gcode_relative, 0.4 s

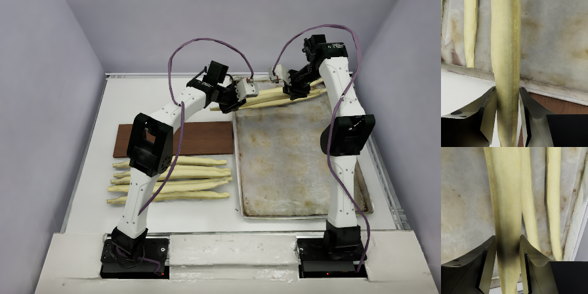R 530 -230 143, 21 42 -88, 97 4 25, 28. L 507 -24 110, 34 -69 -64, -94 -21 -27, 27. Camera -109 45 859, 50 -1 -87, -1 -100 1

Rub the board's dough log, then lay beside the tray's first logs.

T1 G91 G1 X16.4 Y-51.2 Z-9.5 A-4.6 B-2.3 C-0.1 S21.9
T2 G91 G1 X12.7 Y-50.5 Z-13.1 A-0.7 B-2.2 C0.8 S20.1
